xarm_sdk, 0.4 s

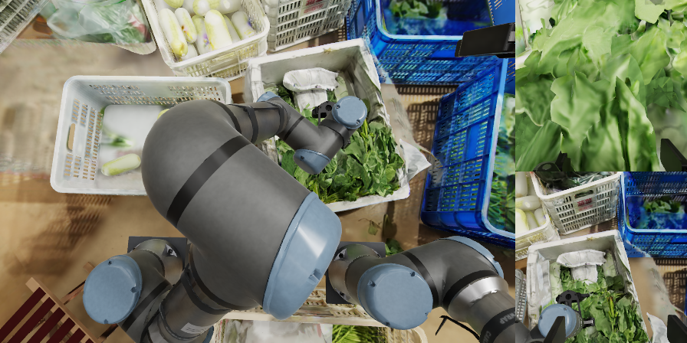R 382 -324 792, 47 2 -88, 2 -100 -1, 87. L 365 -209 249, -6 0 -100, 13 -99 -1, 78. Camera 150 -14 1129, 16 2 -99, 2 -100 -1
right.set_servo_cartesian([381.6, -323.9, 791.8, -179.3, -28.2, 0.6])
right.set_gripper_position(848)
left.set_servo_cartesian([364.8, -209.2, 248.6, -179.6, 3.2, 7.2])
left.set_gripper_position(755)

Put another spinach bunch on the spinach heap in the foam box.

right.set_servo_cartesian([381.6, -323.9, 791.9, -179.3, -28.2, 0.6])
left.set_servo_cartesian([364.3, -209.5, 247.4, -179.7, 3.3, 7.2])
left.set_gripper_position(850)
